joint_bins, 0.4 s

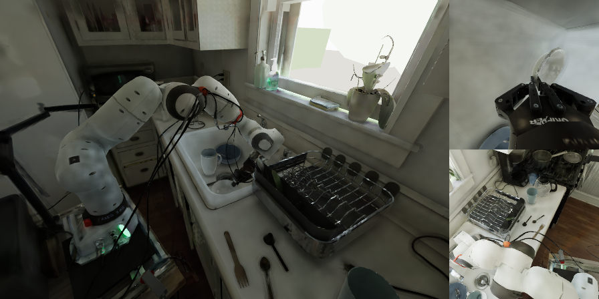R joints -11 54 -8 -82 13 97 -99, 517 -137 -114, -55 29 -78, -78 15 60, 7. Camera -3 -599 553, 58 60 -54, 72 -70 0

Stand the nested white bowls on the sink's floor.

126 128 130 128 126 128 129 0
